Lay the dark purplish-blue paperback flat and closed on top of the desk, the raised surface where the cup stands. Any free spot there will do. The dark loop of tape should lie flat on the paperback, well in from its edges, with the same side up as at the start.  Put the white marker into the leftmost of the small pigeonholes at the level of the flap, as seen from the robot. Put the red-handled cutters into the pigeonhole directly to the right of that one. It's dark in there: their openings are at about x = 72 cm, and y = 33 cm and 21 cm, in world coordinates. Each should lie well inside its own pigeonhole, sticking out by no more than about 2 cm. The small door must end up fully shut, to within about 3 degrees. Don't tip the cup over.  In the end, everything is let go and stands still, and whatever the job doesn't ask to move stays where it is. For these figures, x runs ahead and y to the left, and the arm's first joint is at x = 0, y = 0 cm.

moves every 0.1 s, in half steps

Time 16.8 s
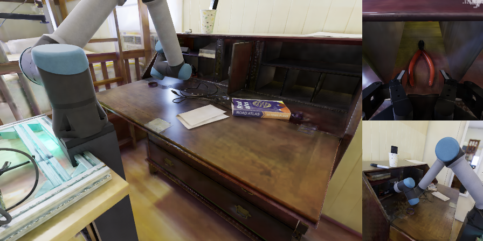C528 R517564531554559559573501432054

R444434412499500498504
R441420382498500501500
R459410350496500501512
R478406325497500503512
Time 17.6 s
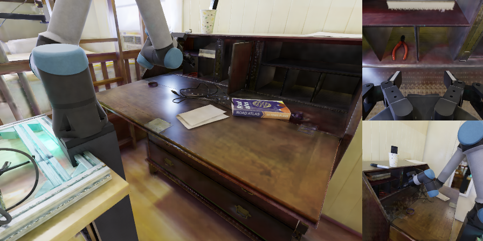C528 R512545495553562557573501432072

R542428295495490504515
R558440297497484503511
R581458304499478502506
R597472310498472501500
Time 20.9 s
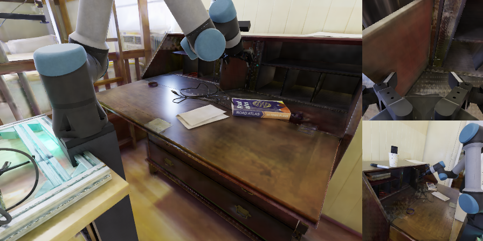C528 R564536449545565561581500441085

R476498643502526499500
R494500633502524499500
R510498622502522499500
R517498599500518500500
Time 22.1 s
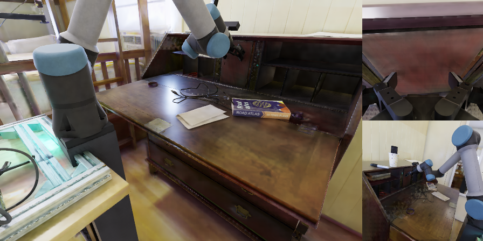C528 R568536478555564553568501427085

R503502503
hold
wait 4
R495500485
R489500470
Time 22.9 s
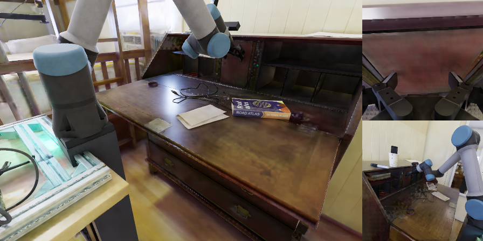C528 R568536478555565552568501427085

R484502432494496502500
R478500400489490505500
R494504368473478514500
R509508345459466523500
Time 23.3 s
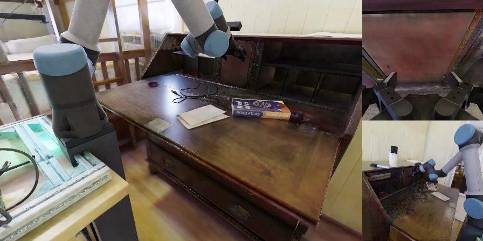C528 R567537468552569551571499429085

R526512329446458529500
R535514320438450536500
R543514311432446537500
R547512304429442540500
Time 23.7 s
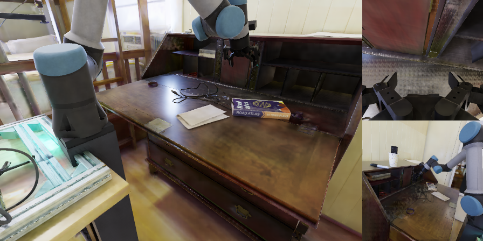C528 R570540449535584541582494443085

R548510306429442540500
R547508308431444540500
R541508331438450536500
R536508351447456533500
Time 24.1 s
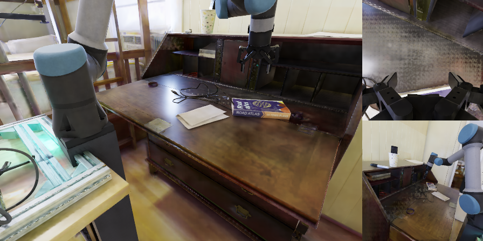C528 R577542424511598516594495467085

R530506384458466525500
R523504411468474520500
R516502441479482513500
R508502464488490508500
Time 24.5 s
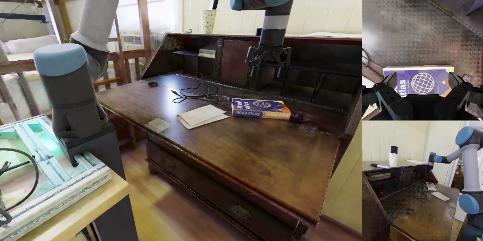C528 R580543413501600503598500479085

R504502480495494504500
R503500491
R503500495
hold
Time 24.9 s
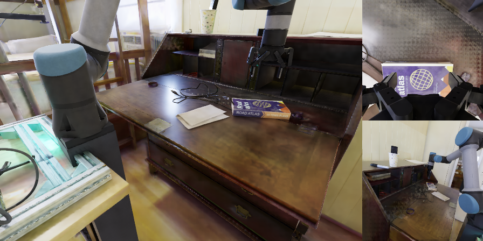C528 R580543411499600500598501481085

hold
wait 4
R504516505
R507532508
R513568517
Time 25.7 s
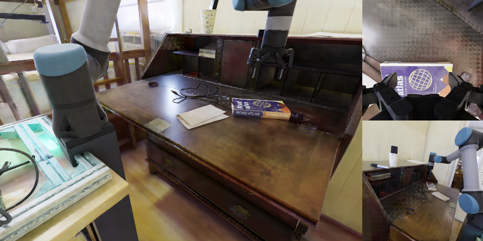C528 R581544411499600500598501481085

R518598524
R516612524
R514616525
R508612519
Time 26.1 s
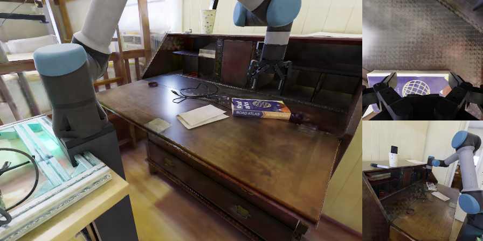C528 R584556413500600500598500481085

R502606514
R496586501
R493568490
R489546478
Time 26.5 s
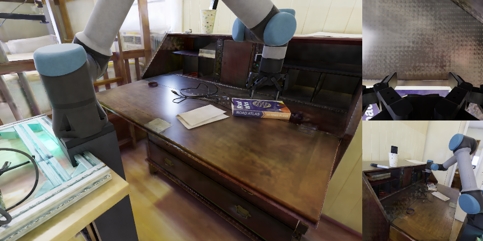C528 R584566413500600500598500481085

R488528468
R484518448
R482510432
R477506409
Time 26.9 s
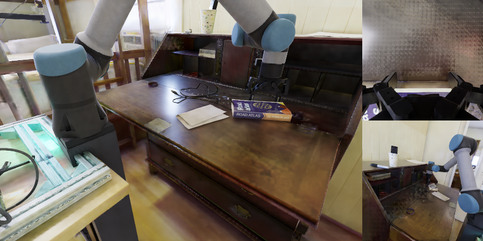C528 R583569408499600500598501481085

R475500389
R473498375
R472498366
R472498360500506500500
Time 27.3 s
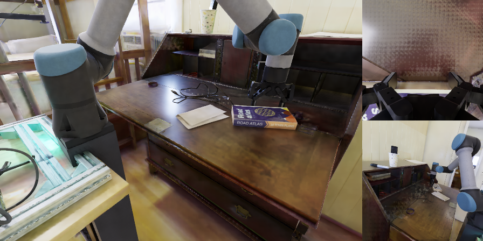C528 R580570396499600500598501481085

R472498358499508498500
R474498358499516498500
R476498357498522499500
R476498357498532501500
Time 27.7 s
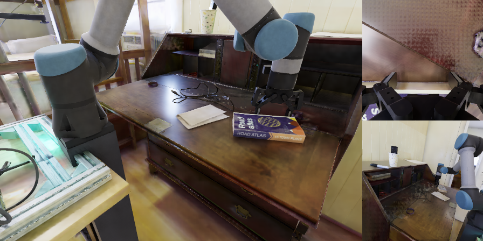C528 R577570377499600500597501476085

R476500357498540501500
R474500358498548501500
R470500359500554500500
R463500359499558498500
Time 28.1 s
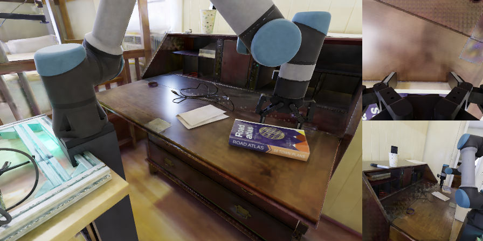C528 R575571362499600500592501461085

R456500361499562498500
R449500365499562498500
R442500369498564501500
R431500375498562501500
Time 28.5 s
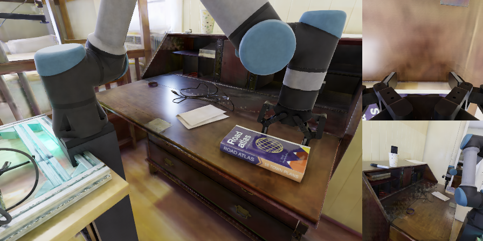C528 R569571343499600500577501436085

R424500379498560501500
R418500387500556500500
R414500396500552500500
R425500418500542500500
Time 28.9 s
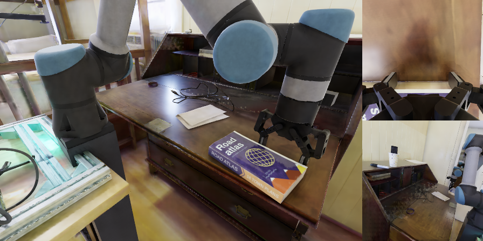C528 R561572330499600500562501422085

R437498436500532500500
R456498459499522498500
R472496477499512498500
R484496488499506498500
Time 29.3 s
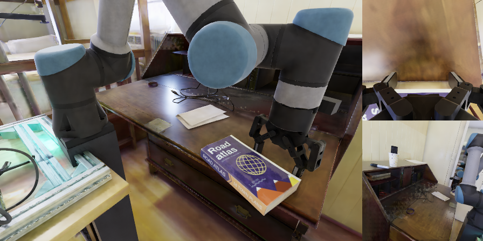C528 R554572323499600500551501414085

R493496496
R496496499
R496496501
hold
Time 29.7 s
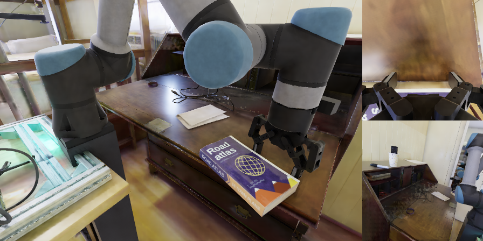C528 R554572322500600500551501414085

hold
hold
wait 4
R507492510
R512482519
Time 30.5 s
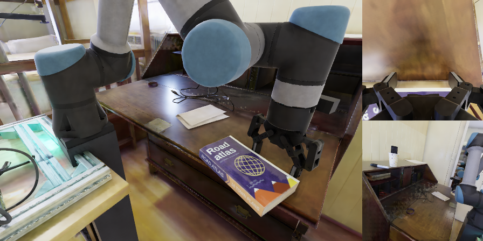C528 R553571323500600500550500414085

R504446513501504498500
R495412506505506494500
R463410488522524477500
R434416474538540459500
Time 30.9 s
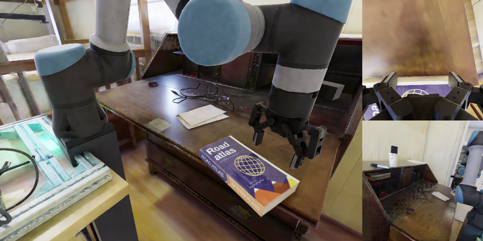C528 R552563323503600504547502412085

R407438463553556446500
R393456457563566439500
R392472455570572441500
R394484453577576443500
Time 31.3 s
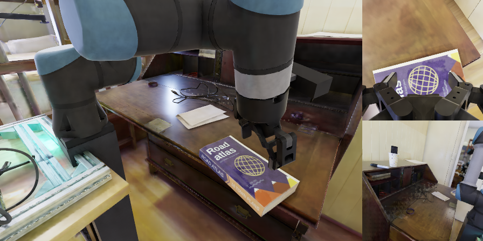C528 R540558319529593524525517405085

R403494454582578452490
R410502452588578459490
R419508453590574466484
R424512456591572470484
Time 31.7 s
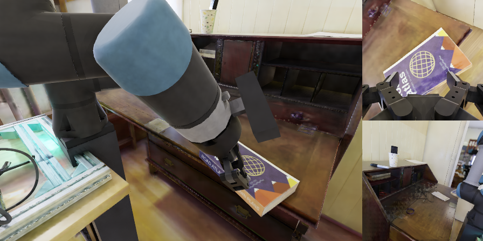C528 R529558313554574540501548412077

R436514461583562477486
R443516465575556479490
R456514472560542484492
R466512479547532488495
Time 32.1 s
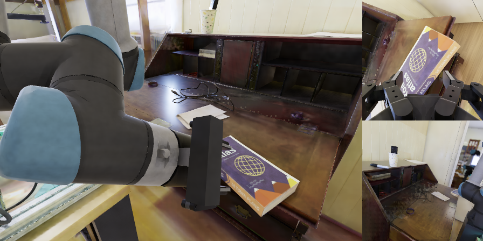C528 R522559309569556546488571431067

R479508487531520493500
R488506493518512497500
R493504498510506499500
R496504499506504498500
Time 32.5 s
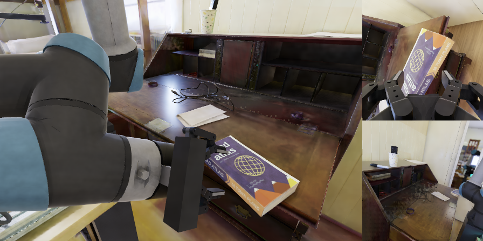C528 R520560307575548546485579441064

R498504501
hold
hold
hold
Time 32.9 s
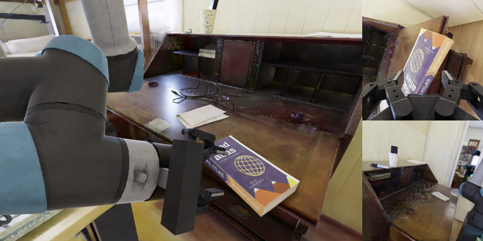C528 R520560307575547546485580442064

hold
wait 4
R501504502508500498500
R501508502519502494500
R499522504542506485500
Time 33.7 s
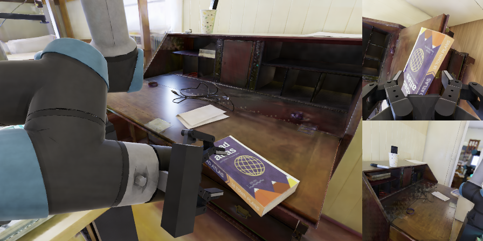C528 R520561308576545547486582445064

R499532504564510476500
R500540506581514471494
R502546506592516466494
R506542507584514468492
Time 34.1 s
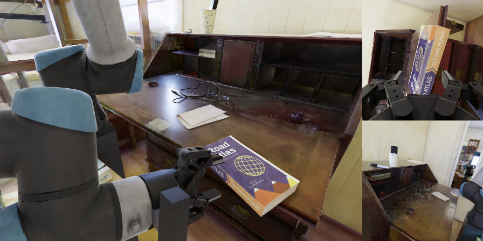C528 R520565310581524554492595469064

R511538507577514472490
R524528511554510479492
R534520517538508487495
R542512521521504494494
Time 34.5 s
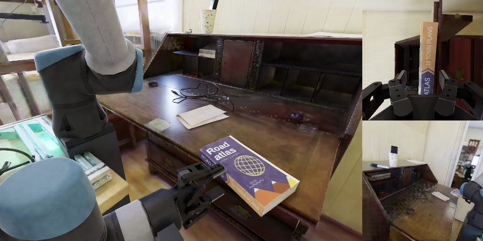C528 R522569311585498553503600500054

R544508522511502497500
R534504517
R524502511
R514502506500500500460
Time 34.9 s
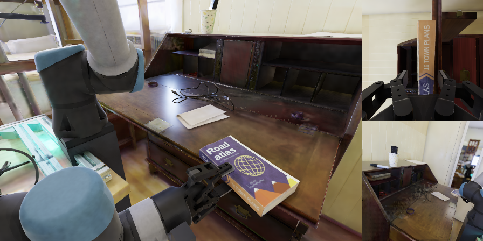C528 R526570314585495552504600503051

R507500504500500500460
R504500501500500500460
hold
R499500498500500500460
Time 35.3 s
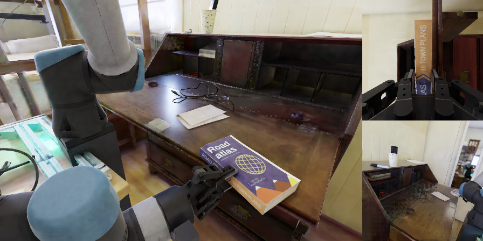C528 R527570314585495552504600503028

R498500499500500500472
R498500499500500500472
R498484499497500503472
R498466499494500508490
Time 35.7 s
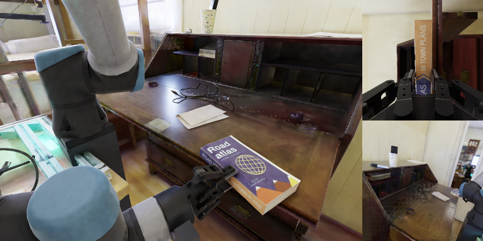C528 R527569314585495552504600503028

R501440504489500514490
R505416511487500519490
R519398528485500526490
R530384545482500530490
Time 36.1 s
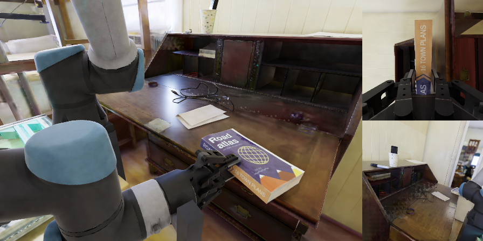C528 R528561315585504552496600498028

R541376561479500534490
R549372571477500536490
R551370579477502536490
R555368584477502536490
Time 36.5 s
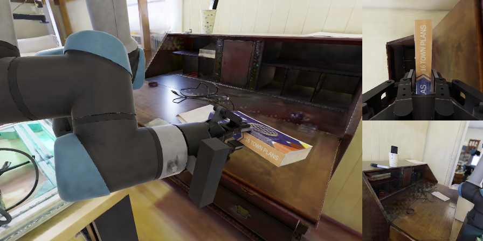C528 R533546322583522551481598489028

R559362599477500534490
R564354614477498534490
R566354635481494529490
R569356651484490524490
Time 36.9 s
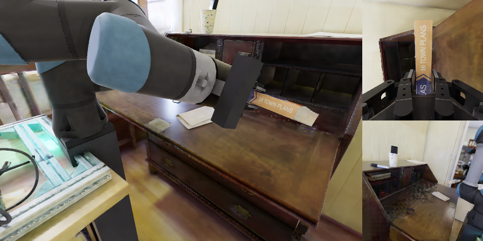C528 R541530335578538550467593481028

R567364668489486514490
R566372678495482506490
R565380687498480501490
R564384692501478496490
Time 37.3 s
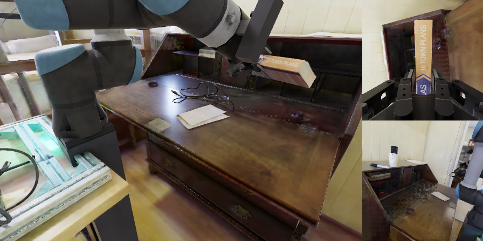C528 R549515355573543554465590476028

R563388696502476493490
R563390696504476493490
R563398700507476489490
R562406705509478489490
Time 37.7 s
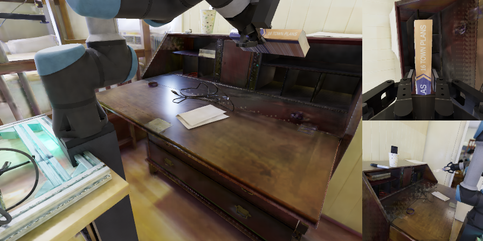C528 R557502378568540561470592474028

R559424708514482483490
R555438709518484482490
R548458707520488477490
R543472704524490476490
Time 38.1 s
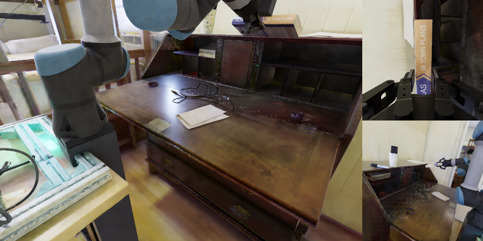C528 R564495400566533567476594477028

R539488705527494473490
R536500709531496470490
R533510707533498469490
R532516703534498469490
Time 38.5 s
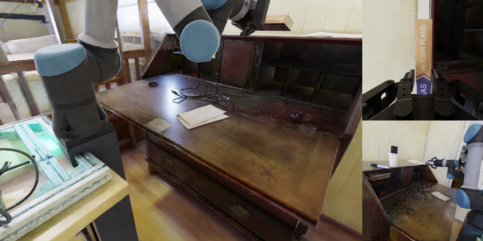C528 R570494424567518572487598487028

R530520683529500472490
R528522663525500478490
R528528642518500484490
R532532626512500490490
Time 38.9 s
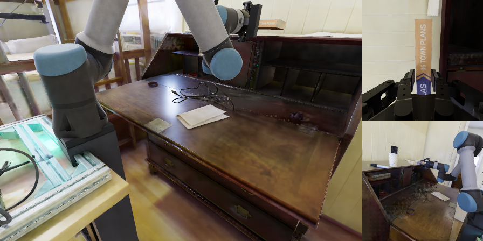C528 R574497448568502573499600499028

R530534606507500494490
R529532589
R527530567
R523528549
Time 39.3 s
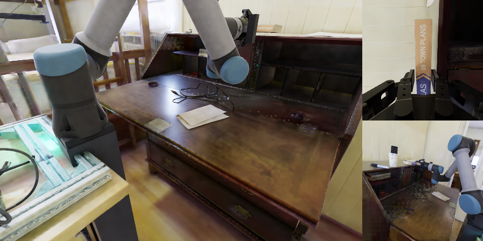C528 R578501459568499573500600501028

R516520531
R510512518
R505506511
R502502506
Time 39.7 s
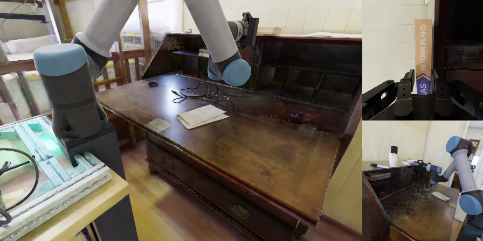C528 R579503462568499573500600501028

R501500504500500500522
R501500502500500500522
R500500500500500500522
R500500500500500500522
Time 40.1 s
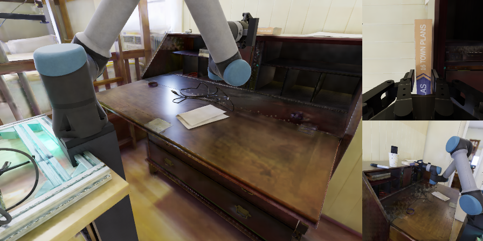C528 R580503462568499573501600501036

R500500500500500500522
R500500500500500500507
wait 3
R488500487
R478502475
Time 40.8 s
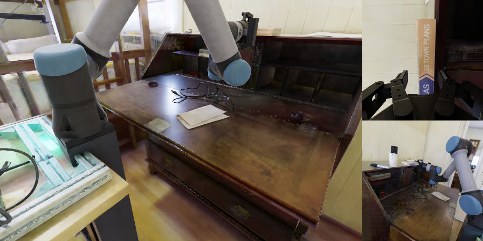C528 R580503462568499573501600501050

R463500461
R452496452
R457480463
R466464477
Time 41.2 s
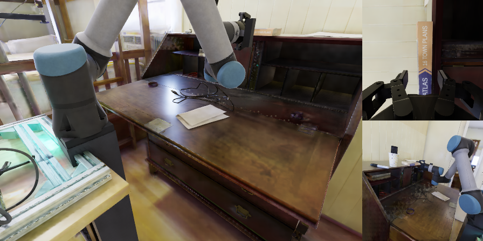C528 R575503457568499573500600501050

R482456497
R498454513
R514464527
R528474537
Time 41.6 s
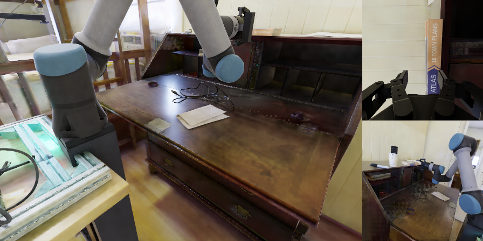C528 R574499458568499573500600501050

R537482545
R542488550
R541494546
R538498543
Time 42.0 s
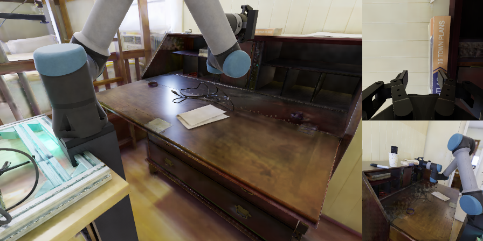C528 R579497464568499573501600501050

R528498531
R519500521
R512500511
R506502507
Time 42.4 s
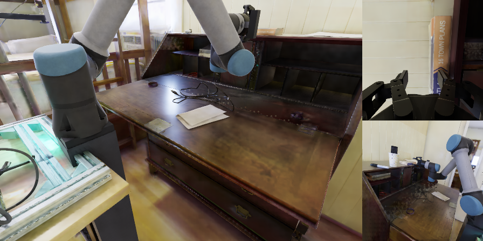C528 R582497467568499573501600501050

R503502503
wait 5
R486494489
R471490481
R432482475494494493500
